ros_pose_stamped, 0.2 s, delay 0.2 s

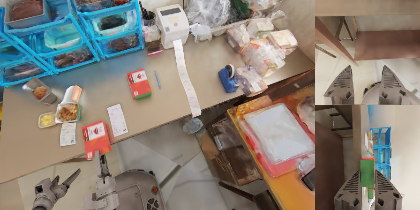R 478 -72 33, 99 6 -14, 14 0 99, 55. L 454 213 -175, 52 -2 -85, -2 -100 2, 119. Base. Camera 384 -345 725, 35 -11 -93, -31 -95 0
right_pose: {position: {x: 0.4781, y: -0.0721, z: 0.0325}, orientation: {x: 0.521, y: 0.546, z: 0.479, w: 0.448}}
right_gripper: {position: 0.0545}
left_pose: {position: {x: 0.4541, y: 0.2134, z: -0.1753}, orientation: {x: 0.963, y: -0.007, z: 0.270, w: 0.010}}
left_gripper: {position: 0.1188}
base: {forward: 0.0000, left: 0.0000, turn_left: 0.000}

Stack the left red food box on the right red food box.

right_pose: {position: {x: 0.4816, y: -0.0715, z: 0.0812}, orientation: {x: 0.520, y: 0.548, z: 0.479, w: 0.447}}
right_gripper: {position: 0.0483}
left_pose: {position: {x: 0.4542, y: 0.2134, z: -0.1755}, orientation: {x: 0.963, y: -0.007, z: 0.270, w: 0.010}}
base: {forward: -0.0002, left: 0.0001, turn_left: 0.000}
